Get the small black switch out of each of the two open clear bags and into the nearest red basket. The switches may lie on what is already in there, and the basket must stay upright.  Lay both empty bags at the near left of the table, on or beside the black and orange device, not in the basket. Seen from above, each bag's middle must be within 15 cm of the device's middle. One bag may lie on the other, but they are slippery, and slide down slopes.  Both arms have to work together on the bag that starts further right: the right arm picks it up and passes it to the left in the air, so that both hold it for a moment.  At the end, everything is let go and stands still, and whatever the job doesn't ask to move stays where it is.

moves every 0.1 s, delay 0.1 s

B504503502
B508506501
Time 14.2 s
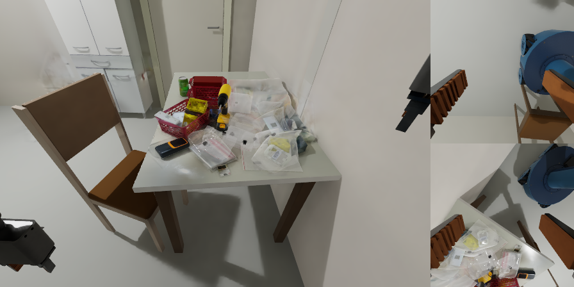C540 R596553329499600493429494430068 L397628286498600490600502498068 E500540

B512509501
B514511500
B515512500
B515512501
B515512501
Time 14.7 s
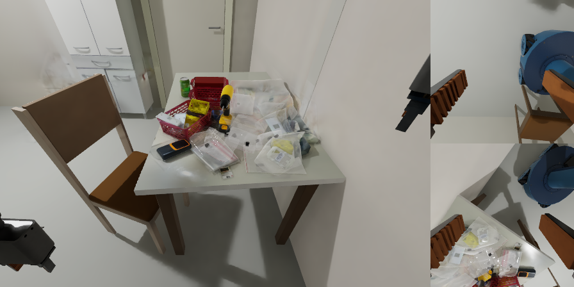C540 R595553327499600493428494431068 L395628286498600490600502497068 E500540

B514512500
B514512500
B514512501
B515511501
B515511500
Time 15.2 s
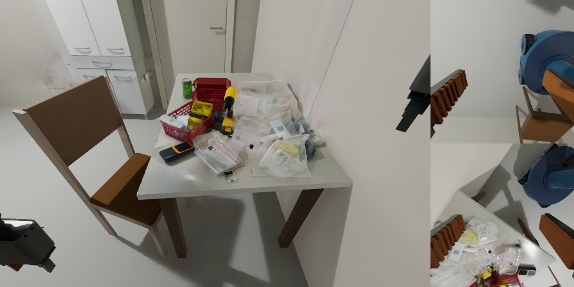C540 R596554328499600493428494431068 L396629287498600490600502497068 E500540

B515511500
B515512500
B515512500
B515512500
B515512501
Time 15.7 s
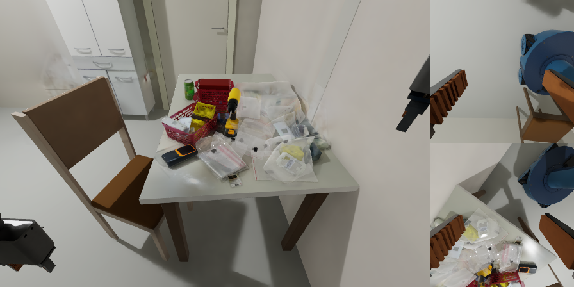C540 R595552329499600493428494431068 L396627289498600490600502497068 E500540

B515512501
B514512501
B514512500
B514512500
B515511501
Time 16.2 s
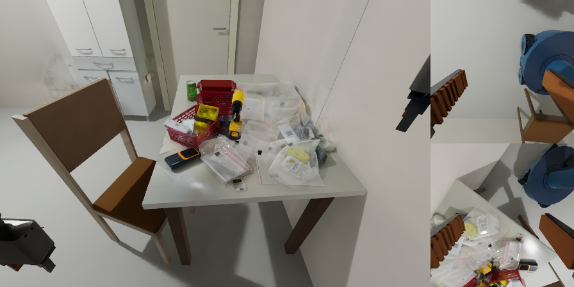C540 R593553325499600493428494431068 L394628283498600490600502498068 E500540

B515511501
B515511500
B515512500
B515512500
B515512500
